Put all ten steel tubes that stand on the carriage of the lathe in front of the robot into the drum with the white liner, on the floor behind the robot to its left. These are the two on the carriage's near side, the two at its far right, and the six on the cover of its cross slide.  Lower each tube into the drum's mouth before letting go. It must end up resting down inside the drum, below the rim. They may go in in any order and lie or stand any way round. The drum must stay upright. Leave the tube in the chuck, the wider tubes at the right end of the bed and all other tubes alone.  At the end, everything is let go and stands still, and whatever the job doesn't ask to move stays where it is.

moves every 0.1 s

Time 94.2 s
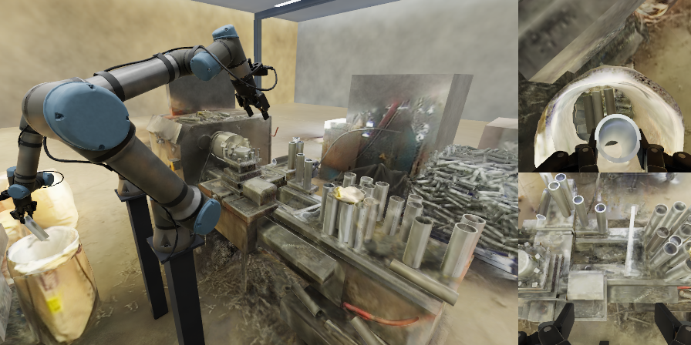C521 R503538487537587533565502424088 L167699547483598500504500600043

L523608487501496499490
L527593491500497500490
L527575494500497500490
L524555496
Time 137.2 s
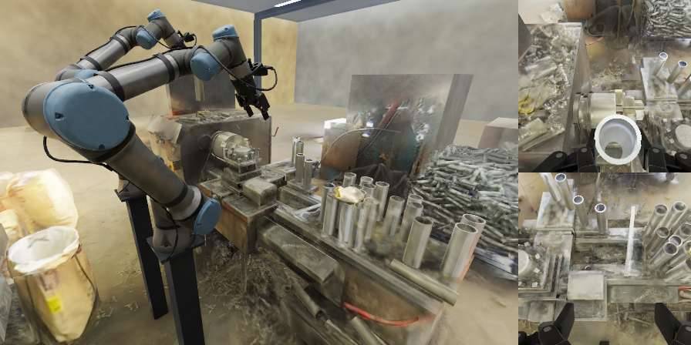C521 R503538487537587533565502424088 L416493610549577541564499423045

L444464504500493500490
L453470503501493500490
L462475503501494500490
L481486502
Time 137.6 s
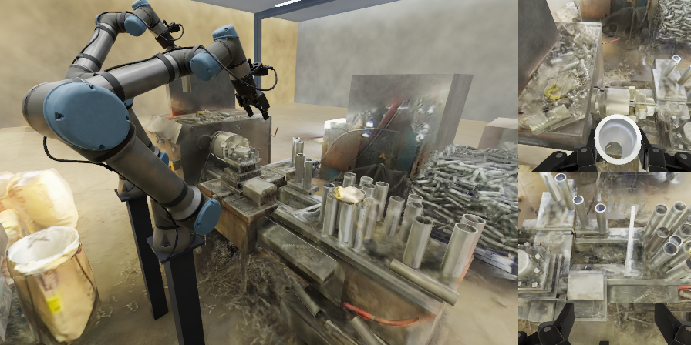C521 R503538487537587533565502424088 L400483611546577545570500429045

L492493501
hold
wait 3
L498501504
L491505515499496500490
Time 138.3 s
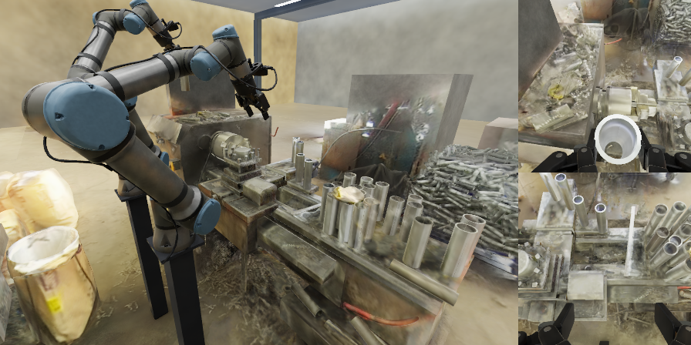C521 R503538487537587533565502424088 L398482612545577545571500429045

L481511531498492501490
L468518547496486501490
L454525561495482502490
L438531569495478501490
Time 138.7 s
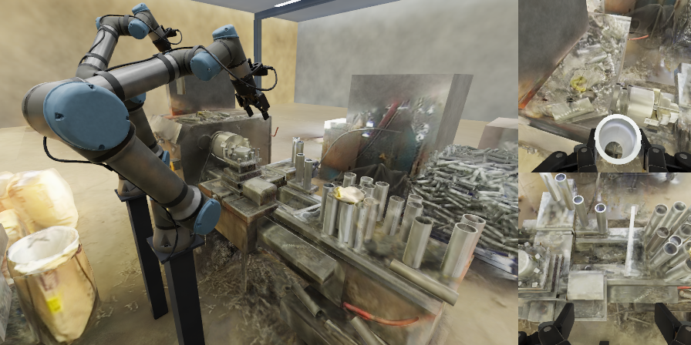C521 R503538487537587533565502424088 L386489629536579549582498443045

L422537574494475502490
L404543573493472501490
L387549568492470501490
L371555558492468500490
